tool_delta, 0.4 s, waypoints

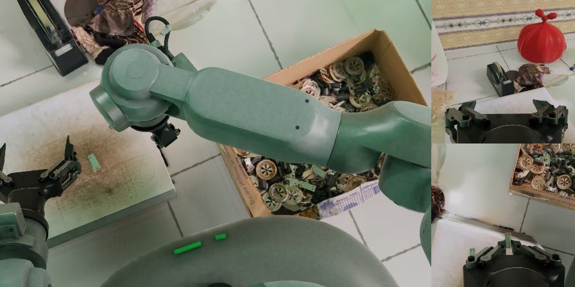R -95 1111 244, 0 100 0, 64 0 -77, 10. L -276 1034 214, -9 61 79, 99 -1 13, 97. Camera 1272, 0 98 20, 100 0 0

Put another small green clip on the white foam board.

R453454527501500498491
